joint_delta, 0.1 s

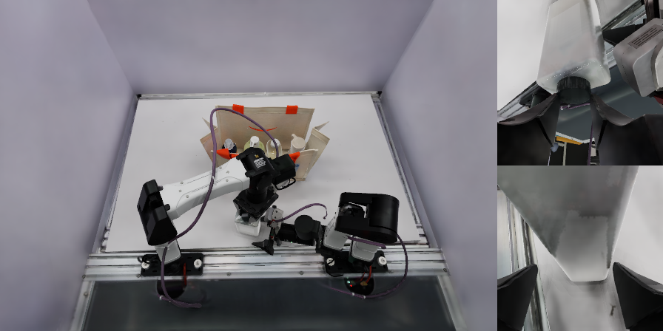R joints 70 99 7 78 -4 -2, 101 18 38, 25 93 -27, 97 -26 0, 85. L joints -65 99 96 -88 -1 -23, 109 52 186, 0 1 -100, -67 -74 -1, 34. Camera -167 50 963, 50 0 -87, -1 -100 0

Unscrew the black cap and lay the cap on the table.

R493539521550484492499 L500506502502498500466
